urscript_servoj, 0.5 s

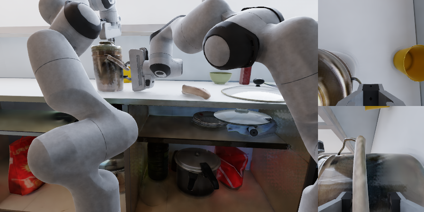R joints -105 -31 141 -87 123 131 23, 532 343 759, 18 98 -8, -5 -7 -100, 42. L joints -122 -36 103 -57 37 80 -42, 637 437 890, 18 -1 -98, 98 -8 18, 0. Camera -387 71 839, 96 11 -26, 11 -99 0
servoj([-1.8320, -0.5420, 2.4638, -1.5227, 2.1536, 2.2931, 0.4033]) # right
rq_move(119) # right
servoj([-2.1242, -0.6229, 1.7982, -0.9889, 0.6460, 1.4046, -0.7308]) # left
rq_move(255) # left

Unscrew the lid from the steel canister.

servoj([-1.7944, -0.4127, 2.4140, -1.6697, 2.1129, 2.2402, 0.3157]) # right
rq_move(116) # right
servoj([-1.8204, -0.7571, 1.6686, -0.9543, 0.2786, 1.3149, -0.8256]) # left
rq_move(23) # left
